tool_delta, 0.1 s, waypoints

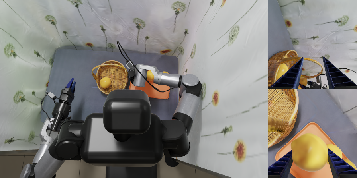R 24 1175 477, -9 90 42, 76 -21 62, 73. L -374 1035 377, 17 10 98, 8 -99 9, 50. Camera 1289, 0 95 30, 100 0 0

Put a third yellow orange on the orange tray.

R496510516501500501459 L501501500500500500500
